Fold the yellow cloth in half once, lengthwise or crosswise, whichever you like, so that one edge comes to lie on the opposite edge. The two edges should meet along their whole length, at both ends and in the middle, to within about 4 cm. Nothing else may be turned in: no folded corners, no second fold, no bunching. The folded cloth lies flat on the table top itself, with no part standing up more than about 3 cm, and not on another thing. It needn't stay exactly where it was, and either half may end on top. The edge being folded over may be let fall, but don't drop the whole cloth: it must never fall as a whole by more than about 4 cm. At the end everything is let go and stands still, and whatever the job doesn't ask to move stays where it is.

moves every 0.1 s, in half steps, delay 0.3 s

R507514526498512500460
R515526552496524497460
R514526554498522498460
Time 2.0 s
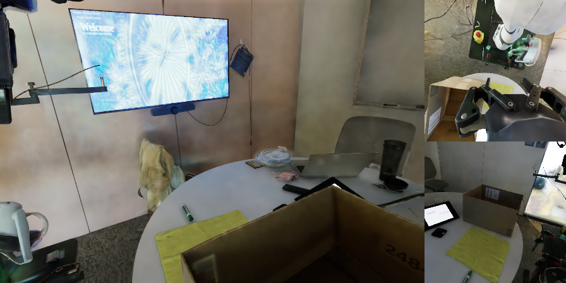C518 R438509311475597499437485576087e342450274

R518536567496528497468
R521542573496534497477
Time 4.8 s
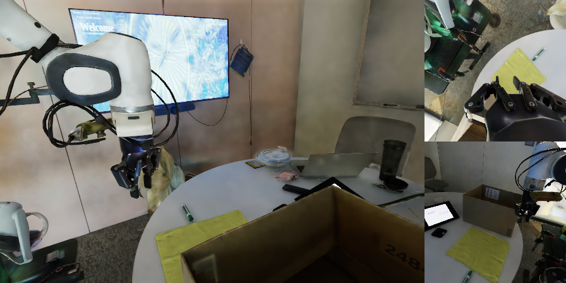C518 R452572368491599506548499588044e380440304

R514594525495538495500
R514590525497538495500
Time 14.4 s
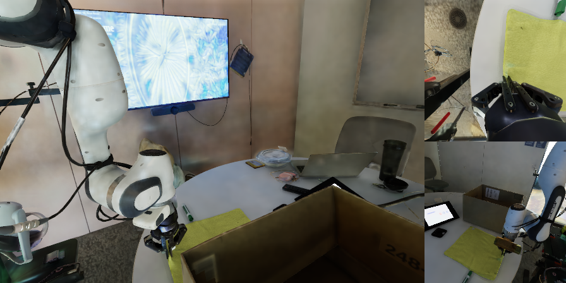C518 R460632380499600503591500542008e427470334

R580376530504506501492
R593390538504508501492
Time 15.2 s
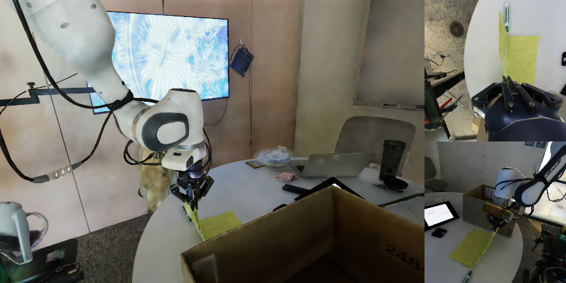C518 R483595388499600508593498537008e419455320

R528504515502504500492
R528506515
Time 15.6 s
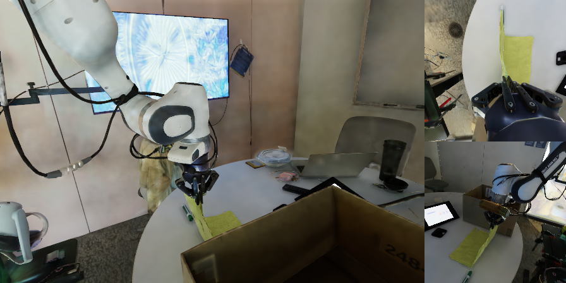C518 R486593389499600508593498537008e420456320

R522508512
R519510510
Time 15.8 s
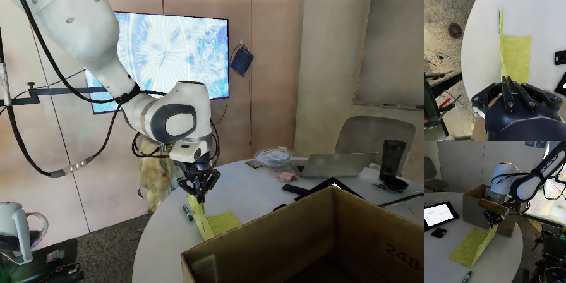C518 R487592390499600508593498536008e420456320

R515514507
R513514507
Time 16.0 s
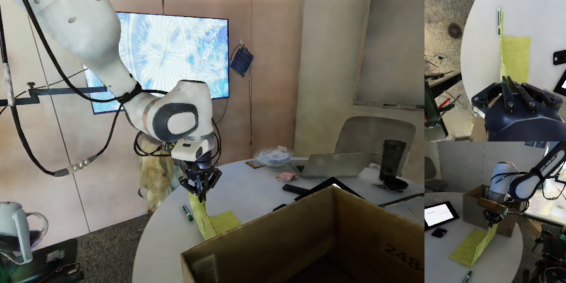C518 R488591390499600509593498536008e420456320

R511514506
R507510505
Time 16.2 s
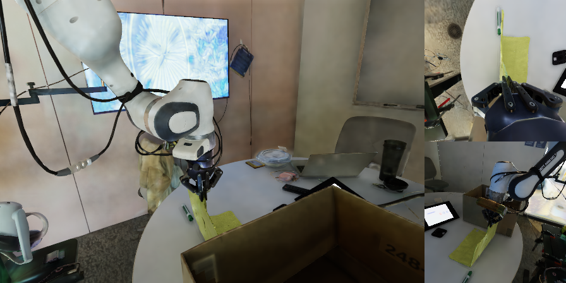C518 R489591391499600509593498536008e421456320

R504504503
hold
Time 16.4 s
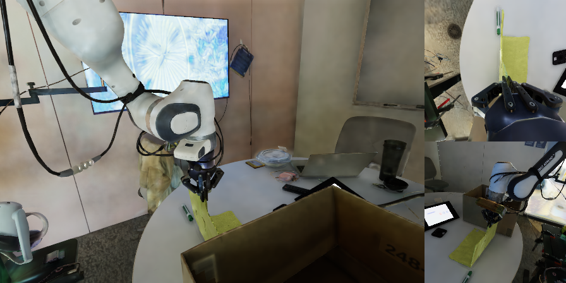C518 R490592391499600509593498536008e422457320

R498496502
R498496502
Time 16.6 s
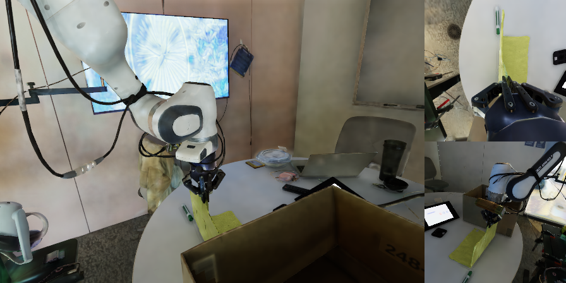C518 R490593391498600509594498535008e423458321

R498496500
R498496498
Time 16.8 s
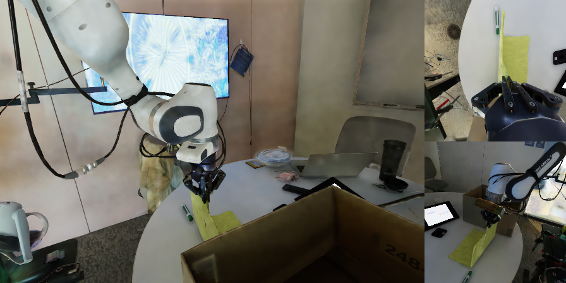C518 R491593391499600509594498535008e423458321

R498496498
R498496498
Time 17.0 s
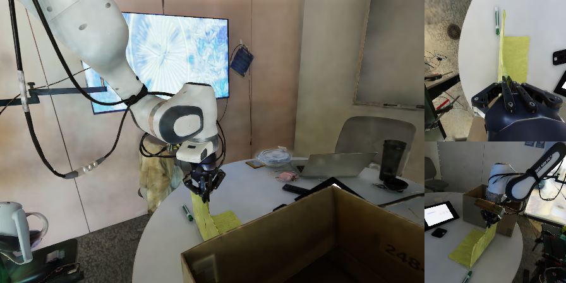C518 R490593392499600509593498536008e423458321

R498496498
R498496498
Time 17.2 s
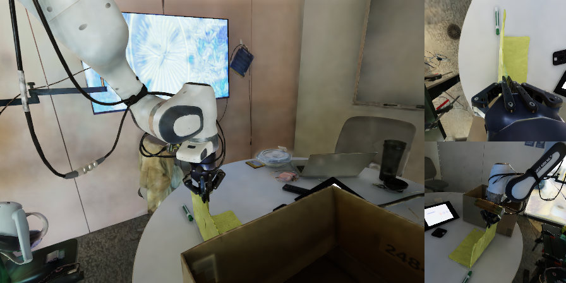C518 R491593392499600509593498535008e423458321

R498496498
R498496498
R498498498
hold
R496500497
R496500497
R496500497
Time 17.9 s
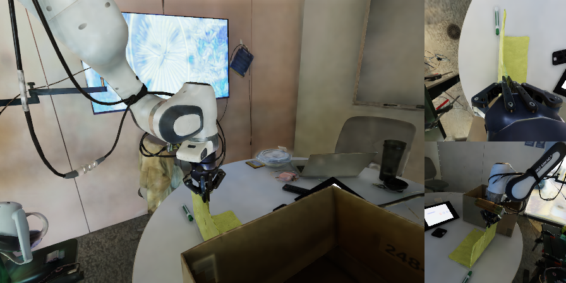C518 R491593392499600509593498535008e422458321

R496500497
hold
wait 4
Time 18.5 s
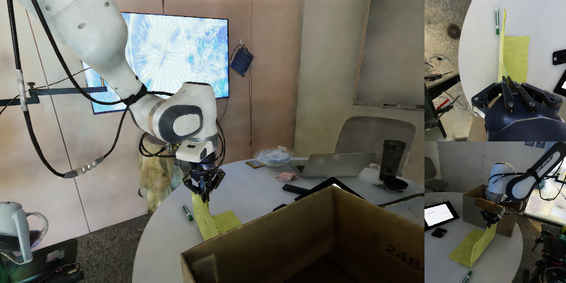C518 R490593391499600509593498535008e422458321

hold
R528496512500502498492
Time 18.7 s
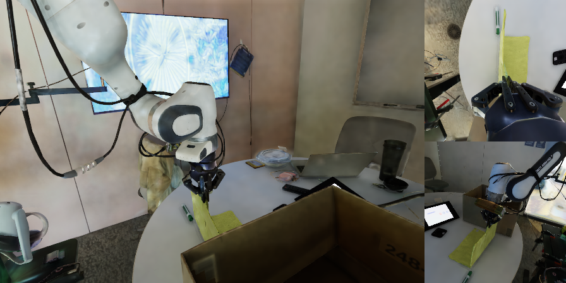C518 R490593391499600509593498535008e422458321

R557494523501504496492
R556494525
R569512534501504496492
R578534539500506498492
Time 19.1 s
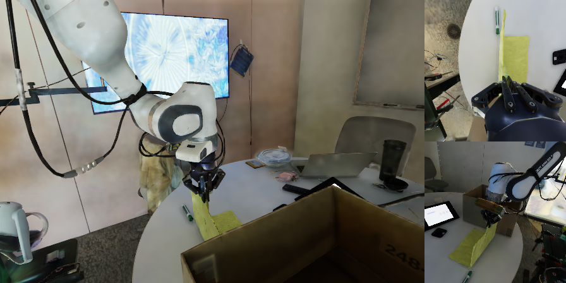C518 R491592391499600509594497535008e422458321

R576546539
R578566539498506498492
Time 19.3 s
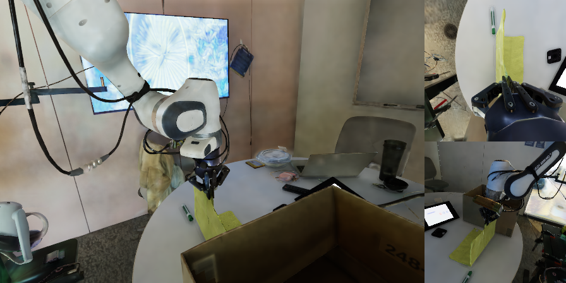C518 R495590392502600510594495534008e423458321

R580580538497506495492
R578584537497506495492
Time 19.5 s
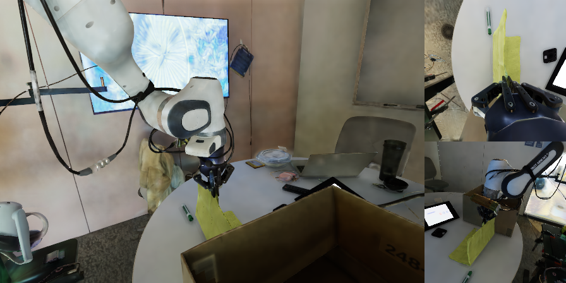C518 R499590394503599510594494533008e424460323

R578592537497504493492
R580598538498506491492
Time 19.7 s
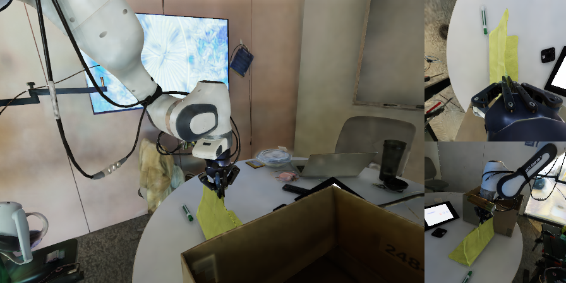C518 R504593396503599510594494532008e427464325

R576596537498506489492
R580598538498506489492
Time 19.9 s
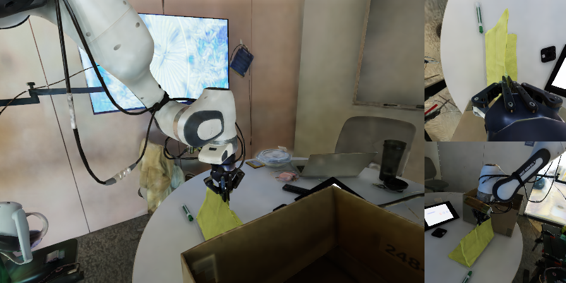C518 R508599398504599509595494531008e431469328

R580600540498504489492
R580596538498504489492
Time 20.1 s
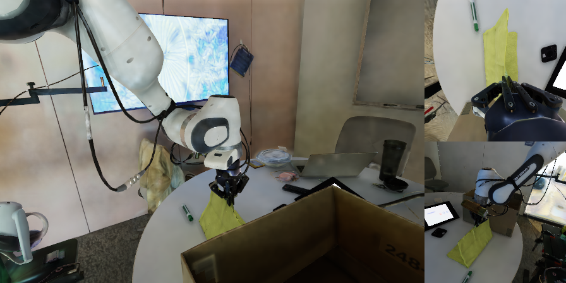C518 R512605399505600509595493530008e434474331

R582598538496504489492
R581596536496504491492
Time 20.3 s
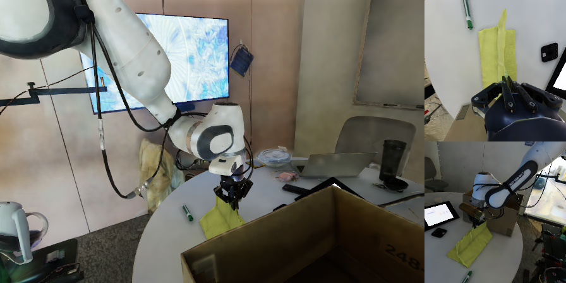C518 R515609400506600508595492529008e436478333

R575592533495504493492
R560576526495504495492
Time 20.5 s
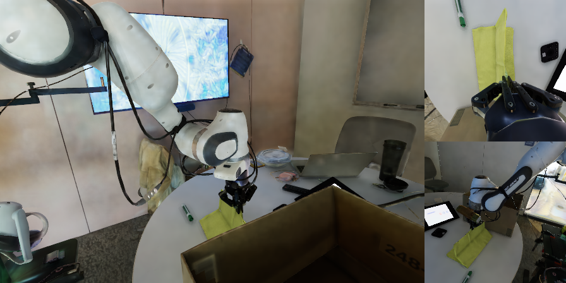C518 R520615403508599507595491528008e439486336

R552568518495502495492
R546560515494502497492
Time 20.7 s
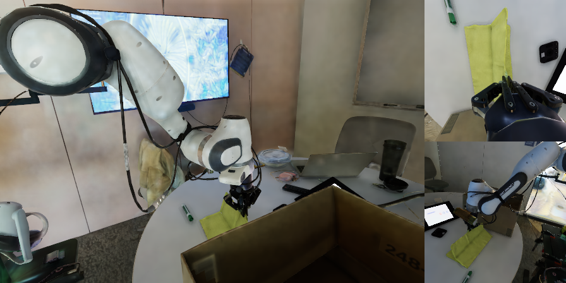C518 R524620405509599507595489528008e440492338

R541556512494502497492
R535554509494502497492
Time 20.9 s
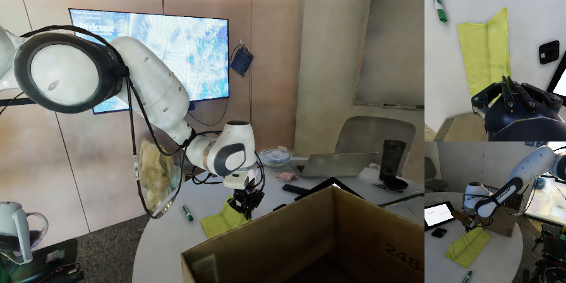C518 R527624407510599506595488528008e442498340

R531550506494502497492
R528548503494502497492
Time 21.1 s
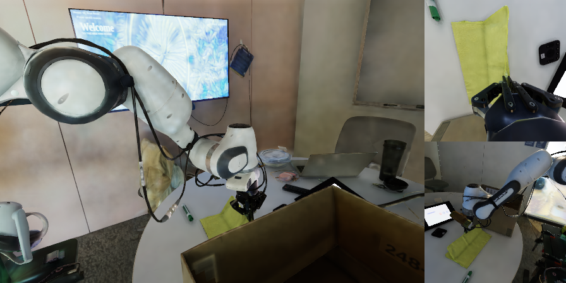C518 R529625407510599506595488528008e442501340

R526546501494502497492
R524546501494502497492
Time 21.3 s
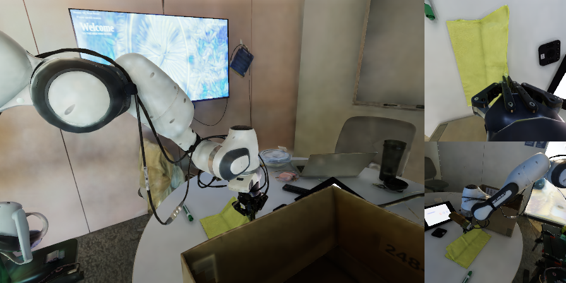C518 R530628408511599506595488528008e443505341

R524544501494502499492
R521540498494502499492
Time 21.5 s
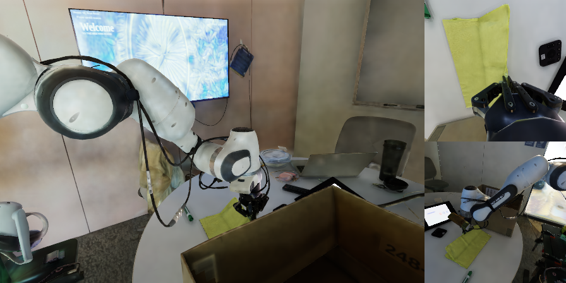C518 R531629409511599505595488528008e443507341

R519534497
R515530495
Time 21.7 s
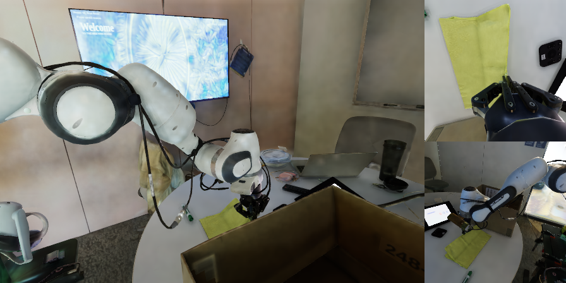C518 R532631409511599505595488528008e443509342

R514528492
R512528492
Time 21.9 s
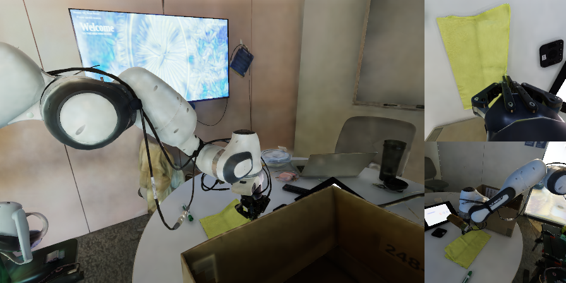C518 R533631410511599505595488528008e443511342

R510526492
R511524494
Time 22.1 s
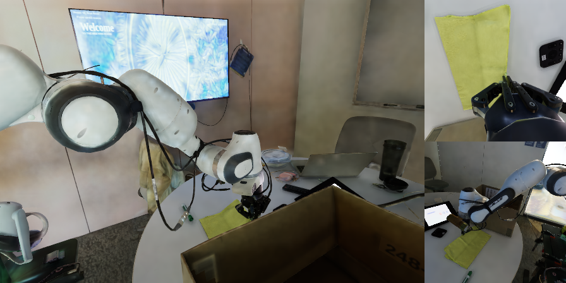C518 R533632410511599505595488528008e443512342

R511514498
R508504500
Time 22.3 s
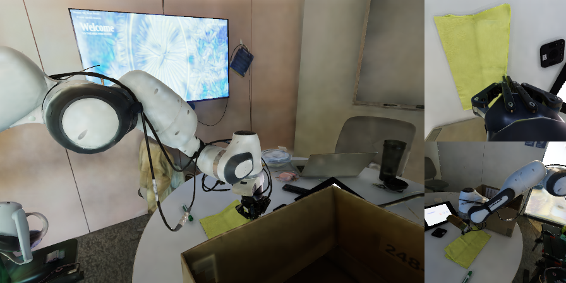C518 R533633409511599503595489528008e443513342

R506498501
R504494501
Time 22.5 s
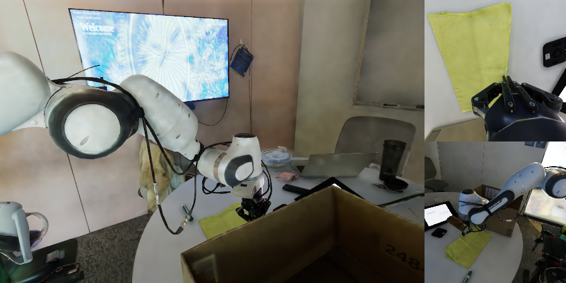C518 R534635409511599502595488528008e444515342

R500494500
hold
